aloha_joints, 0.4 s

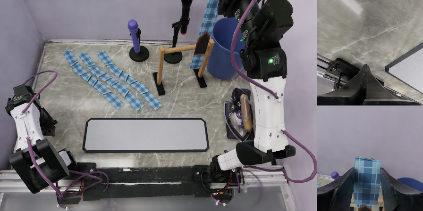R joints 15 83 121 -26 0 -1, 371 -216 605, 94 23 23, 24 -97 2, 45. L joints 32 63 45 -64 -2 -12, 134 388 92, 11 11 -99, 69 -72 0, 0. Camera -217 -6 980, 49 -4 -87, 1 -100 6
[0.554, 1.103, 0.793, -1.113, -0.038, -0.211, 0.00, 0.256, 1.447, 2.115, -0.452, 0.001, -0.021, 0.51]

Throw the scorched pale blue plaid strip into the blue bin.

[0.554, 1.103, 0.793, -1.113, -0.038, -0.211, 0.00, 0.085, 1.510, 2.084, -0.260, -0.007, -0.019, 0.32]
